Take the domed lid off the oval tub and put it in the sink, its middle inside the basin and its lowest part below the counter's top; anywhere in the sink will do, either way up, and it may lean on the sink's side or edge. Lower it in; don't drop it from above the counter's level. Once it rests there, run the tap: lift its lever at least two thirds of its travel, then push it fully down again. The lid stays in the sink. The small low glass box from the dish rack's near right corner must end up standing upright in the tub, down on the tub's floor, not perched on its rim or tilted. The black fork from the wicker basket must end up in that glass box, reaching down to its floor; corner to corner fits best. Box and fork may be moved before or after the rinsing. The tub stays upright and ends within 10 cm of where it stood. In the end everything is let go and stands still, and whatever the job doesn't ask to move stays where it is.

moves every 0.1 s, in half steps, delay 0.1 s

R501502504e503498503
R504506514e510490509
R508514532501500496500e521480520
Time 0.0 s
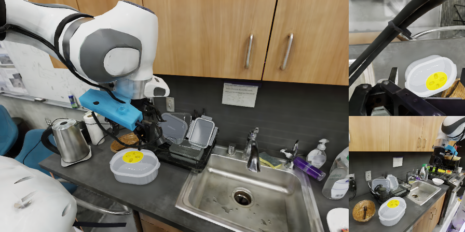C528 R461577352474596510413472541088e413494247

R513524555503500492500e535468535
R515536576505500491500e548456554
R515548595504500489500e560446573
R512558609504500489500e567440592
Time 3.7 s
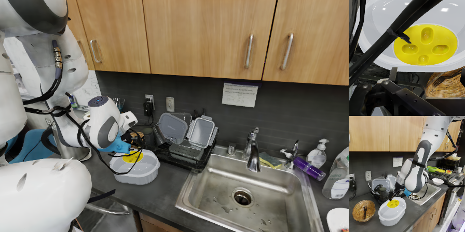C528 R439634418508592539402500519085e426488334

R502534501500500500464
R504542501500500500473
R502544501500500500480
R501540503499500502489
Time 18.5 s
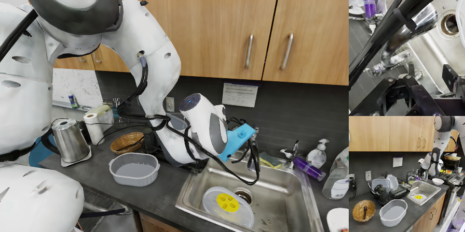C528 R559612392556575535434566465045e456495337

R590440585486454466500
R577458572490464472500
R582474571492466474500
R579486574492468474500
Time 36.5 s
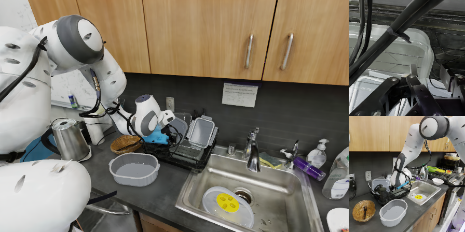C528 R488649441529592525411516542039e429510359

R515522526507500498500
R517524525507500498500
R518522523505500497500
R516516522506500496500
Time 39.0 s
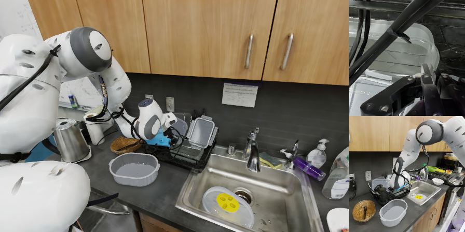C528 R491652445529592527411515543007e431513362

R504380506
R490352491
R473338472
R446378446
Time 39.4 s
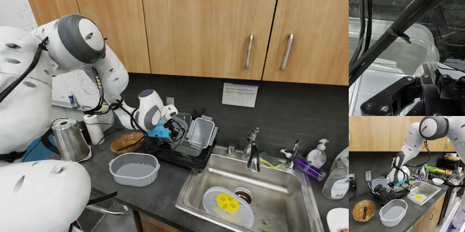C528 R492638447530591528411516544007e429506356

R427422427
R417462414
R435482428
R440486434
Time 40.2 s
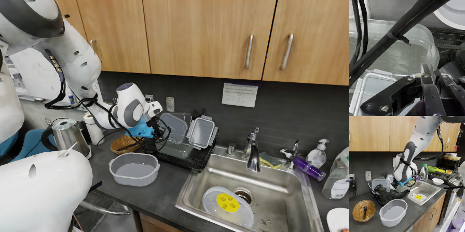C528 R471631426529593524411517542007e416493341

R440476451509498499492
R436476445509500499492
R447476457509500499492
R435482468509496499492
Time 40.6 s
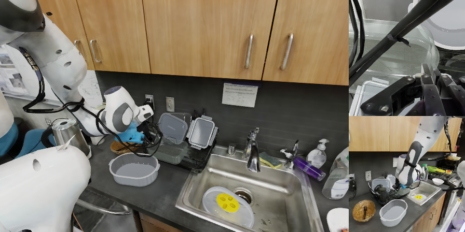C528 R462631417530593524411518542007e410491335

R430486477509494499492
R420490480511492499492
R436488489511494499492
R435496506511490499492
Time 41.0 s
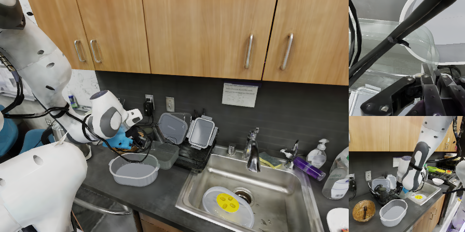C528 R452633412529593524410518539007e405490331

R432500522511488499492
R425506534511486499492
R438504534511488499492
R438508541511488497492
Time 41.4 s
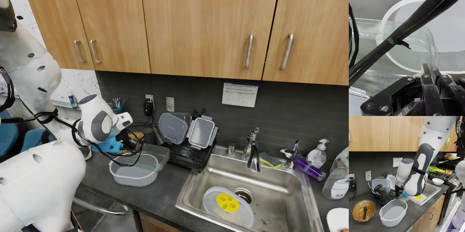C528 R439636412525593527406516532007e402490330

R438514547509488497492
R438516553510486495492
R448516555510488495492
R456514555510490495492
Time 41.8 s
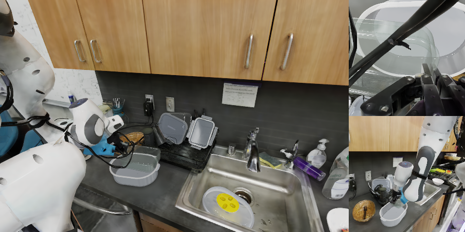C528 R428640414522593529404515525007e399492331

R466512552510492495492
R473508550510494495492
R478504547509494497492
R483502545509496497492
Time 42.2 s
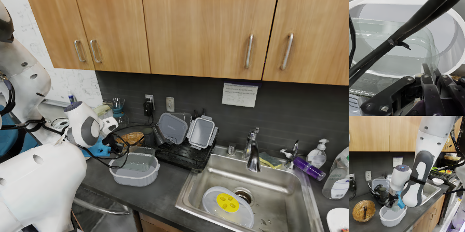C528 R423642416522593530403516520007e396495333

R486500542511496497492
R489498541511498497492
R487498538509498497492
R487500538509498497492
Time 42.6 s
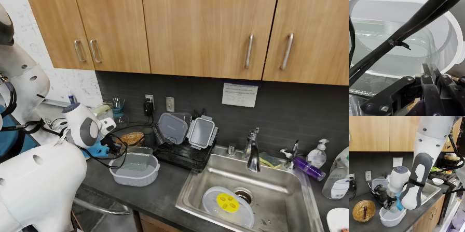C528 R420643417521593530403516519007e395496334

R487498538509498497492
R492496535509498499492
R498494533509500499492
R502492532509500499492
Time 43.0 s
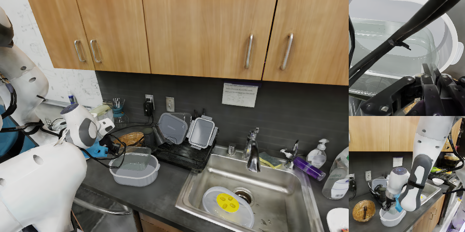C528 R418644418521593531403516518007e394497334

R505492531509500499492
R505492531509500499492
R502492532509500499492
R501492528509500499492
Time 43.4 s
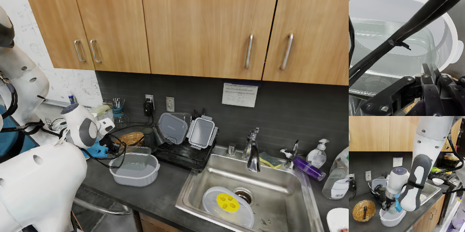C528 R419643419521592532403516518007e394497335

R502496520505500497492
R503498509
R503500503
hold
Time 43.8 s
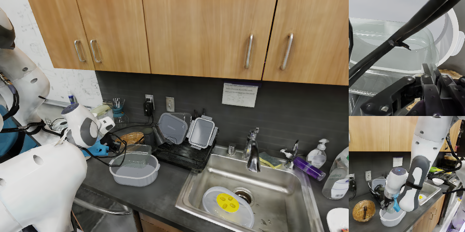C528 R419643422522591534403516518007e393498336

hold
R501496498
R499496497
R497498497
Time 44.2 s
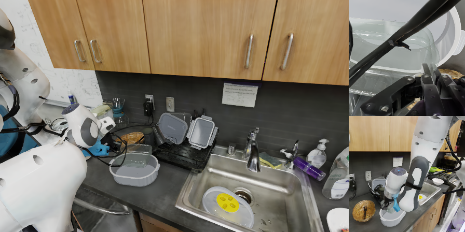C528 R419643422522591534403516519007e393498336

R497498495
R497500495
R499500496
R502502494
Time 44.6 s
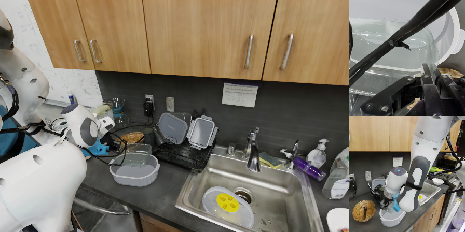C528 R419643423522591535403517518007e392498335

R502502494
R502502494
R501500496
hold
hold
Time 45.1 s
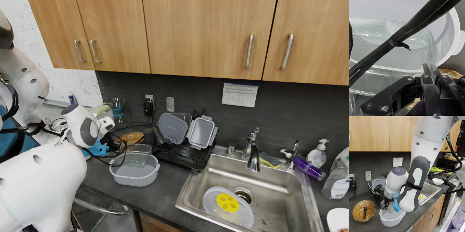C528 R419643422522591534403517518007e392498335

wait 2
R498520480500498500492
R496540461500496500492
R495564463
R497576476
R503570492
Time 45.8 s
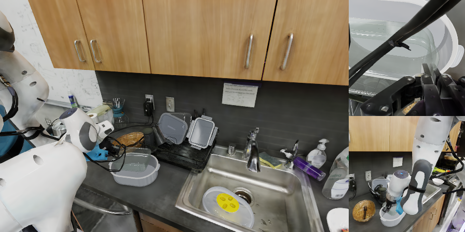C528 R418649416522592533403517517007e391500337

R506564506
R504556514
R500550519
R498544518
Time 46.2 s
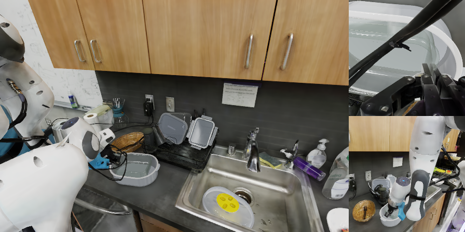C528 R419656415522592533403518516007e390506342

R499536516
R499532516
R499530515
R498530514
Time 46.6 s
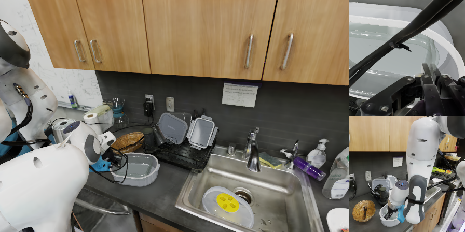C528 R419660415523591534403518516007e389509345

R498530512
R498528512
R498522512
R499518510
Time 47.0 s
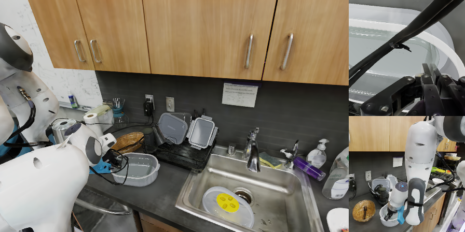C528 R419663416523591534403518516007e388511347

R499512510
R499510510
R499510510
R499510510
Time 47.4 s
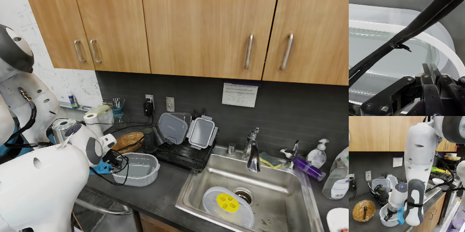C528 R419663416522591534403518516007e388512347

R499510508
R501508504
R499506502
R501506498
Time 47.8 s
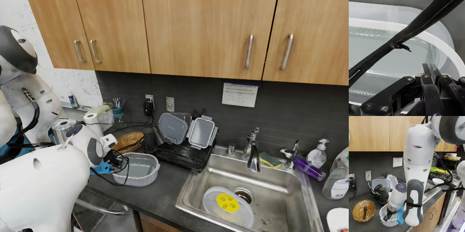C528 R419664417521591535403516517007e389513349

R501506498
R501506498
R501506498
R501504498
R501504498
R501504498
R501504498
R501504498
R501504498500500500519
R501504498500500500519
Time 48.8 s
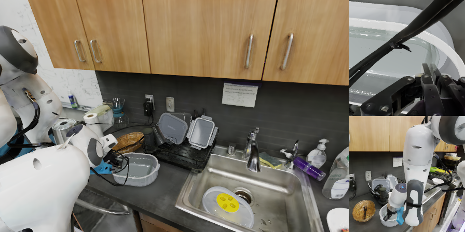C528 R419664418521591535403516517012e389513349

R501504498500500500518
R500506494498500499509
R496506492
R494506492
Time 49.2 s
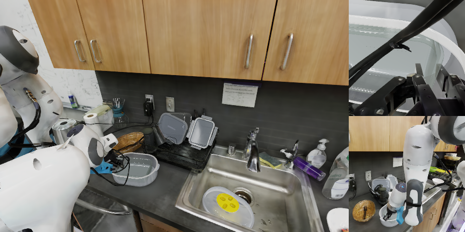C528 R419663418521591536403516518026e389513348

R494506492
R494506492
R494506492
R494506492
R494506492
R494506492
R494506492
R494506492
R494506492
R487474481
R479440468
R468412487
R461388504
R462394532
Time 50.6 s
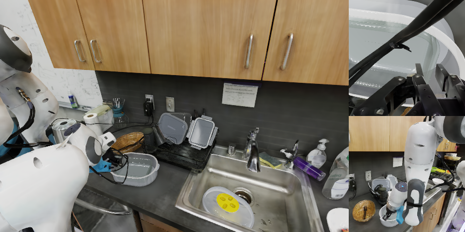C528 R417658420523590537403518516026e387510345

R467412550496502505500
R474434565496502505500
R488454549494502504500
R488462555495504503500
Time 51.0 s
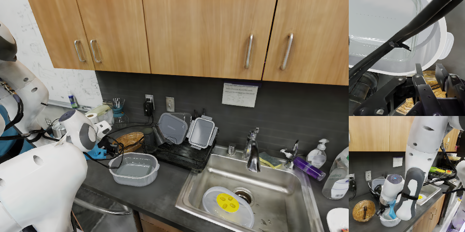C528 R412649429522590537403517516026e387505340

R486464561494506504500
R485462577497506503500
R490468562497504503500
R491476566496514505500
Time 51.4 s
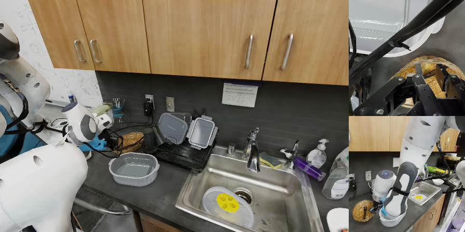C528 R410645439522591536403516517026e388506341

R491482571494522506500
R487486571493526508500
R484492566494538511500
R486500556493546515500
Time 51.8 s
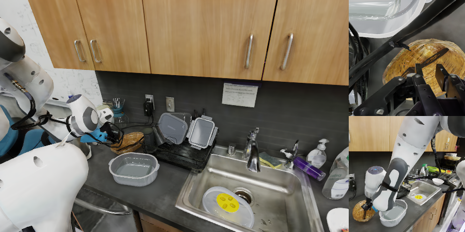C528 R409643449523592532404515525026e388509344

R487508540492554516505
R488512530494556517505
R489514520494558517505
R491514514494558517500
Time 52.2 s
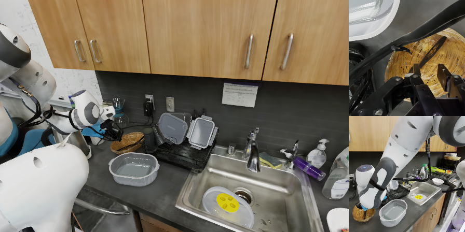C528 R409646454524594523412511547031e387514348

R492516516492558518500
R495518522492558518500
R499518527495546515500
R501516530496534513500
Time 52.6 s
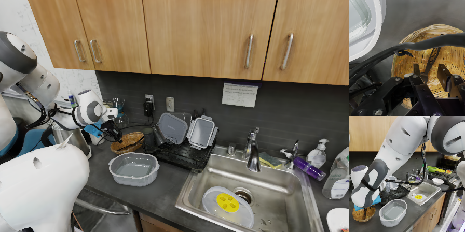C528 R410650456523596514426508567032e387519352

R499512527497524509500
R494508523497520509500
R491502520499516508500
R488498517499514508500
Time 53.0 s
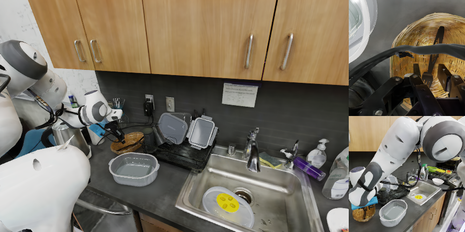C528 R413654460522597512431507572032e389523356

R489496515499514508500
R489496513497514508500
R490494511497512508500
R489490509497510508500
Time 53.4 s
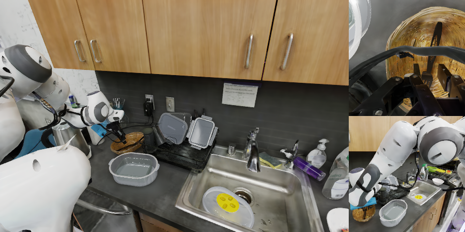C528 R413656462522597511433507574032e389526358

R486486504499510508500
R483484501500510506500
R482482498500508506500
R482482498500508506500
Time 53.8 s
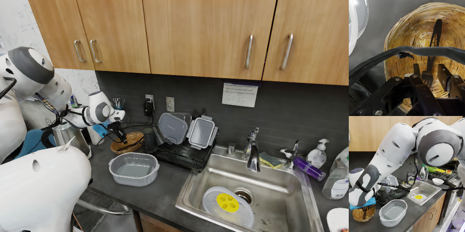C528 R414656463522597511434506575032e390527359

R484482497498506506500
R489484496499504504500
R494486494
R498488493
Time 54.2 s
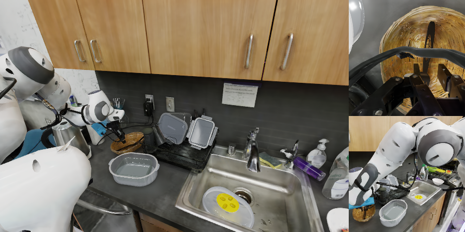C528 R412655463520597510436505576032e390527358

R500492494
R503496492
R504500493
R504500493
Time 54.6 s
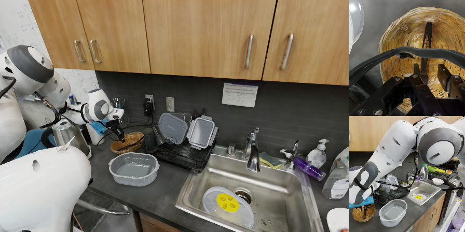C528 R411654463519598510436505577032e390526358

R504500495
R501500496
hold
hold
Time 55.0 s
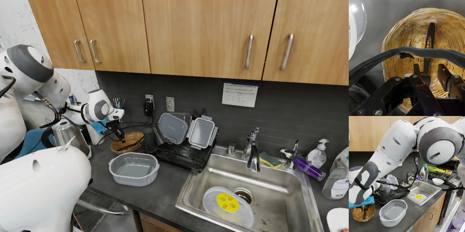C528 R412654462519598509436505577032e390526358

hold
R503498503
R503500503
R503500503
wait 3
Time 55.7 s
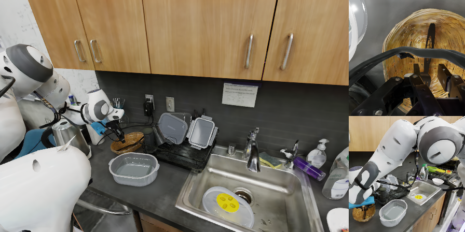C528 R412654462519598510436505577032e390525358

hold
hold
R505522510500502500500
R507542517
R507544517
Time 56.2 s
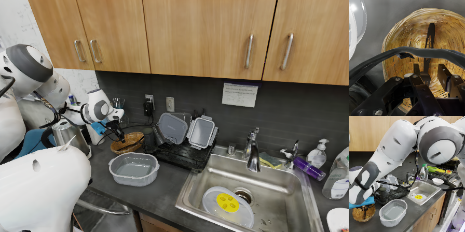C528 R412654462520598510436505577032e390526358

R507556523500504500500
R503562528
R501554530
R499554529501506503500
